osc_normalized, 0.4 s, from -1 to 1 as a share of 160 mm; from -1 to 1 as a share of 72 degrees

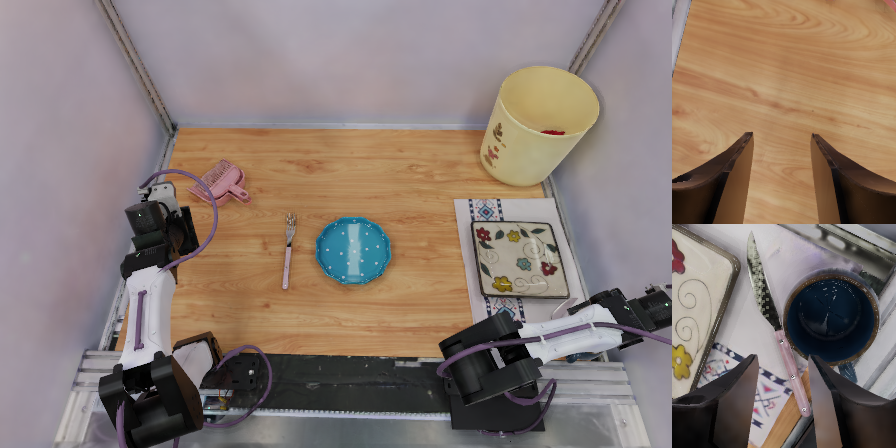R 101 -492 109, 38 -41 -83, -89 -42 -20, 39. L 271 389 146, 73 19 -66, 25 -97 0, 42. Camera -166 12 966, 51 3 -86, 2 -100 -2

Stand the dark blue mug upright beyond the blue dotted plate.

[-0.002, 0.000, 0.001, -0.001, -0.003, -0.001, 0.12, 0.000, 0.000, 0.000, 0.000, 0.000, 0.000, 0.06]
